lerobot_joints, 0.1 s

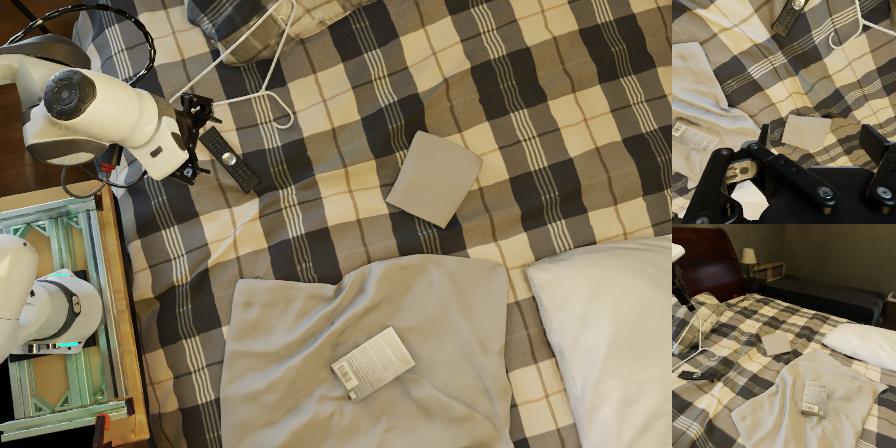R joints -31 -52 58 -147 44 128 24, 409 213 431, 35 0 -94, 42 90 15, 88. Camera 565 -127 1487, 3 15 -99, 98 -20 0
{"j1.pos": -30.8, "j2.pos": -52.0, "j3.pos": 57.8, "j4.pos": -146.9, "j5.pos": 44.3, "j6.pos": 128.0, "j7.pos": 23.5, "grip.pos": 100}

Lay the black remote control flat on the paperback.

{"j1.pos": -43.9, "j2.pos": -50.9, "j3.pos": 76.7, "j4.pos": -142.0, "j5.pos": 52.0, "j6.pos": 131.1, "j7.pos": 33.9, "grip.pos": 100}
